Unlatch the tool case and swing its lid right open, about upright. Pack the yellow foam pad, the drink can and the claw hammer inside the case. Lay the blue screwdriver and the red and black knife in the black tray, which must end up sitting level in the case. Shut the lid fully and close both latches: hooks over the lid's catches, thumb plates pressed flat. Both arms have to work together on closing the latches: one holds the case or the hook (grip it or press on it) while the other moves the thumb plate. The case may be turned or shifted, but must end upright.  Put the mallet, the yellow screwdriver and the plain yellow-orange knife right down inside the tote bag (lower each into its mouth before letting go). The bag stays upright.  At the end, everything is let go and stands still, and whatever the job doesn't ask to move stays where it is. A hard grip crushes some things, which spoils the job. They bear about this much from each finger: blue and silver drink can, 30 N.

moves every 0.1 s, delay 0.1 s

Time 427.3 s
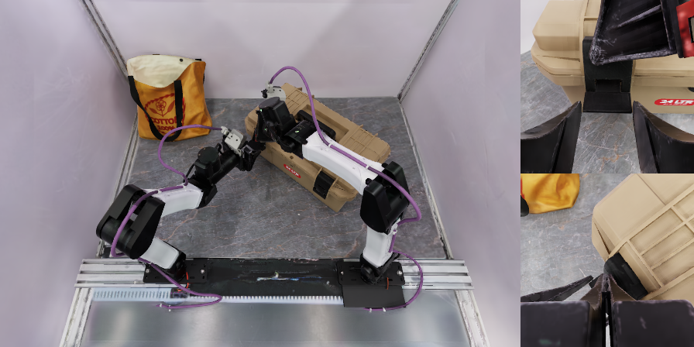C561 R494686397463554576592532523000 L492696386567508573574500432050

R505525490492496495500 L491533493493498505500
R505524490492496495500 L491533493492498505500
R505522490493497495500 L491533493492498505500
R505518492494498495500 L491533493492498506500
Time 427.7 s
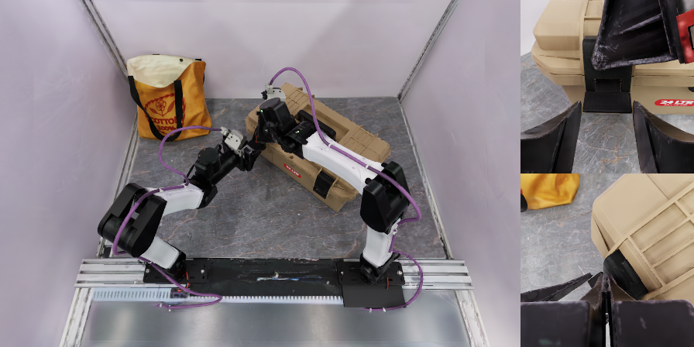C561 R494688396461556574592532524000 L492696387568506573574500432050

R505514495495499496500 L491532493492498506500
R505510497497500497500 L492530493492499506500
R504506499 L493523495493499505500
R503504501 L494515497495499504500
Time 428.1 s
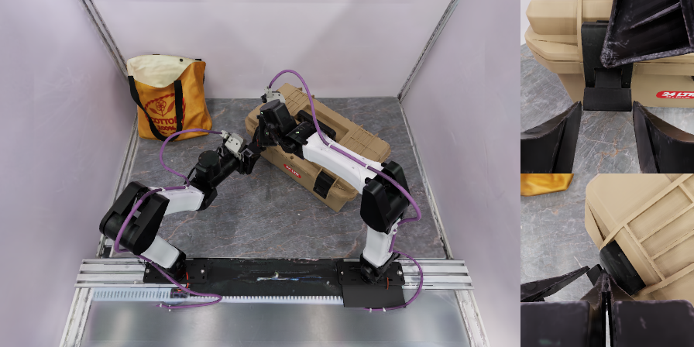C561 R494691393461560570592531525000 L491701385567510573574499433050

R503502503 L494513497496499504500
R503501503 L494513497496499504500
R502501503 L494513497496499504500
R502501503 L494513497496499504500
R502501503 L494513497496499504500
R502501503 L494513497496499504500
R502501503 L495513497496499504500
R502501502 L495513497496499504500
R502501502 L494513497496499504500
R502501502 L494513497496499504500
R504501503 L499500501494500505500
R505502503 L502489504492500507500
R506502503 L505480507491501508500
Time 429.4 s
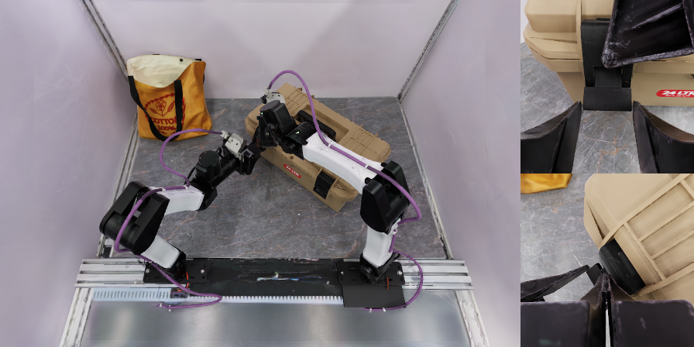C561 R494692393461560570592531525000 L491702385567512573574499432050

R505501503 L505476506495501505500
R506501504 L504476505
R506500505 L503476505
R506500505 L502477504504500497500
